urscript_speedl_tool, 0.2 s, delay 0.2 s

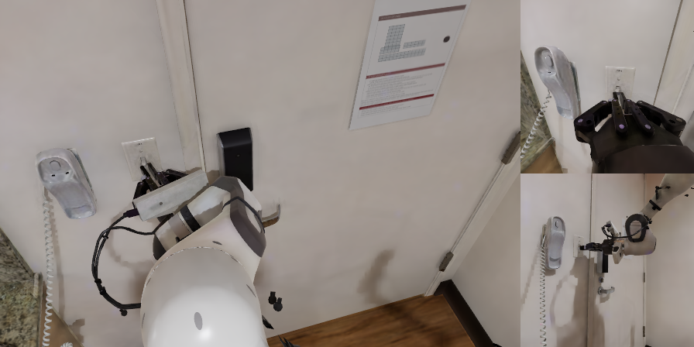R -235 654 620, -56 2 83, 83 0 56, 12. Camera 950, 0 73 68, 100 0 0

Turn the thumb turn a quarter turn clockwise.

speedl(in_tool([-0.086, 0.048, -0.089, -0.12, 0.00, -0.01]), a=5)
rq_move(56)
